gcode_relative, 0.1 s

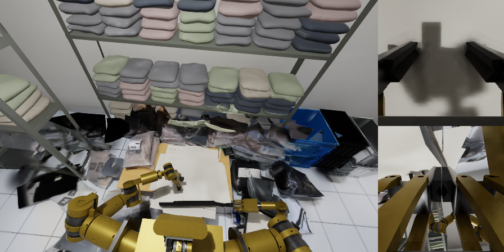R 266 -305 107, 3 92 -40, -98 10 16, 1. L 430 46 10, 3 -26 -97, -99 -12 0, 70. Camera -92 -16 1418, 65 3 -76, 7 -100 3

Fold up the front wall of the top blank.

T1 G91 G1 X2.1 Y1.1 Z1.9 A0.3 B5.7 C-2.4 S0.0
T2 G91 G1 X0.0 Y0.0 Z0.0 A0.0 B0.0 C0.0 S68.6
